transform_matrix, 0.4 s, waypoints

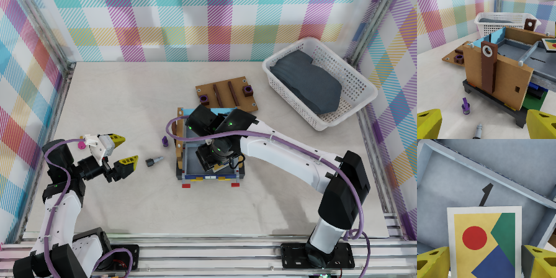R 240 -22 176, 26 11 -96, 46 -89 3, 55. L 260 226 189, 59 -78 -20, -80 -60 1, 69. Camera -159 -6 967, 50 1 -87, -1 -100 -1
right matrix: 0.846 0.463 0.265 0.240 0.451 -0.886 0.107 -0.022 0.284 0.029 -0.958 0.176; gripper: 0.055
left matrix: 0.129 -0.799 0.588 0.260 -0.157 -0.602 -0.783 0.226 0.979 0.009 -0.203 0.189; gripper: 0.069

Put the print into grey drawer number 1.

right matrix: 0.810 0.508 0.293 0.247 0.480 -0.861 0.169 -0.006 0.339 0.004 -0.941 0.166; gripper: 0.015
left matrix: 0.128 -0.799 0.587 0.259 -0.157 -0.601 -0.784 0.226 0.979 0.009 -0.202 0.191
